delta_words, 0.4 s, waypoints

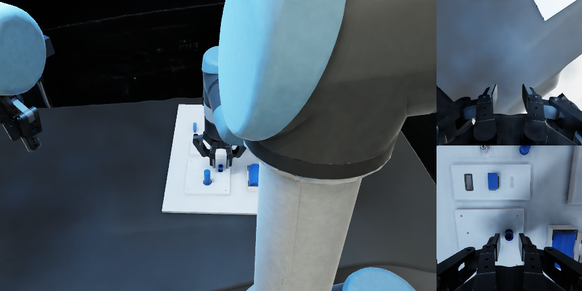R 9 667 569, 0 100 -1, 100 0 -3, 27. L -317 412 406, -2 100 0, 82 2 -57, 36. Camera 723, 0 73 68, 100 0 0

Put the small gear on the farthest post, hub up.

R right 55 up 5 away 126 tipaway 0 close 1 L close 1
